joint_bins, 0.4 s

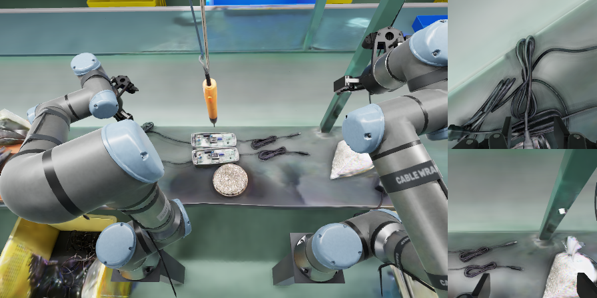R joints -72 -54 -112 -77 82 17, 375 -360 416, 46 0 -89, -1 -100 -1, 88. L joints -61 -89 -118 -60 88 62, 464 396 151, 5 -2 -100, -55 -83 -1, 48. Camera -139 -12 983, 50 2 -86, 1 -100 -2

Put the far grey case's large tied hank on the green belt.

128 128 128 128 128 128 255 127 125 128 130 128 129 137
